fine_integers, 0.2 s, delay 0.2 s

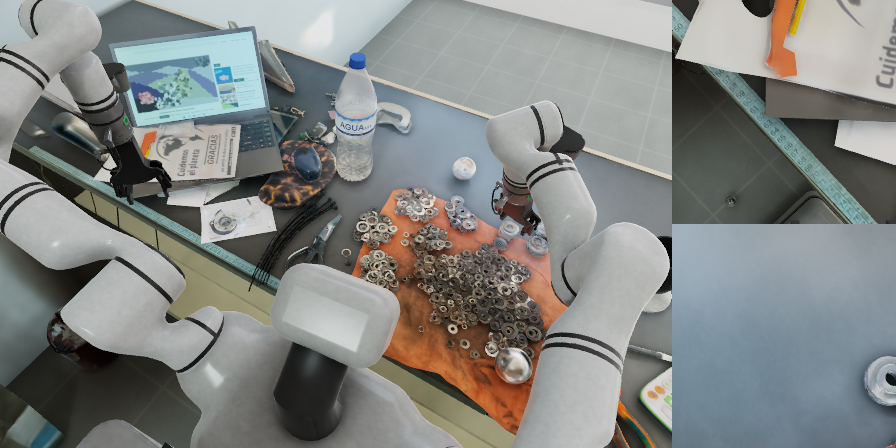R 535 -139 36, 35 -14 -93, -38 -92 -1, 46. L 208 496 102, 0 0 -100, 71 -71 0, 62. Camera -98 -88 711, 54 30 -79, 48 -88 -1
53498,-13940,3641,29582,-5918,5787,4570,20761,49588,10239,29016,12003,-62,6160

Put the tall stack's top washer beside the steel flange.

53638,-14118,3512,29582,-5911,5866,4732,20770,49576,10240,29013,12006,-65,6200
